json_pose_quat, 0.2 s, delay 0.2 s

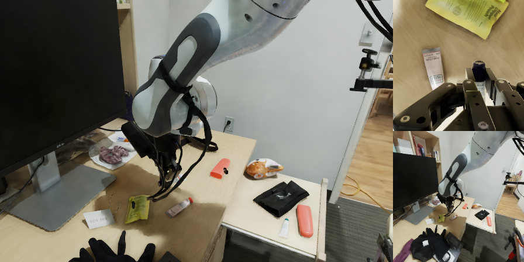R 660 -77 63, 3 1 -100, 92 -39 2, 18. Camera 262 384 536, 49 -74 -46, -82 -57 5
{"arm": {"position": [0.660, -0.077, 0.063], "rotation": [0.004, 0.835, 0.551, 0.015], "gripper": 0.018}}

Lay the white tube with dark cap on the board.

{"arm": {"position": [0.645, -0.078, 0.074], "rotation": [-0.002, 0.835, 0.551, -0.001], "gripper": 0.000}}
